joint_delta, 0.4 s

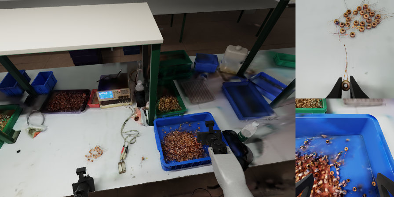R joints 5 -8 0 84 0 -28 0, 597 -299 155, 78 -8 -62, 1 -99 14, 89. L joints -28 11 8 -89 14 16 -6, 367 406 60, 70 22 -68, 23 -97 -8, 11. Torso joints -80. Base. Camera 158 61 975, 66 0 -75, 0 -100 0

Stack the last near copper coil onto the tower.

L492505454464472512507489 B500500500
